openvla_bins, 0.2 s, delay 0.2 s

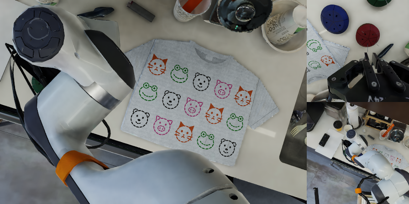R -148 -135 718, -1 -15 99, -71 -69 -11, 17. Camera 1010, 15 -1 -99

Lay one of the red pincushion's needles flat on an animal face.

128 128 128 128 128 128 49
